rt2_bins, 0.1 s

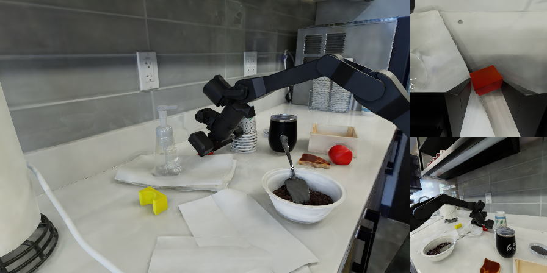R 600 116 27, 58 11 -81, 18 -98 0, 45. Camera 59 535 302, 76 -58 -31, -61 -79 -3

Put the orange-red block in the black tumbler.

0 128 128 128 128 128 128 145
